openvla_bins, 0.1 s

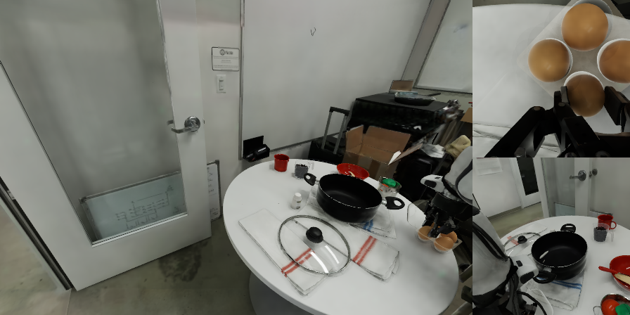R 713 269 703, -2 88 47, -33 44 -84, 38. Camera 602, 2 -88 -47

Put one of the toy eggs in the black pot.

128 114 121 128 128 128 0
